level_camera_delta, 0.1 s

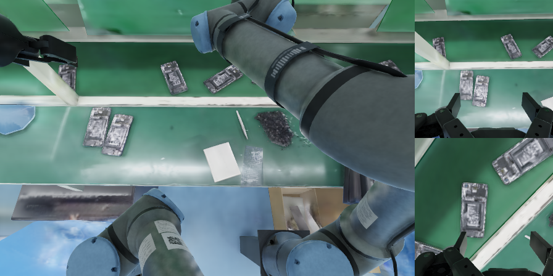R 101 597 550, 2 100 5, 67 2 -75, 87. L -303 331 303, -1 88 47, 100 2 -1, 88. Camera 749, 0 92 39, 100 1 0

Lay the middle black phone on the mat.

R473556534495510502500
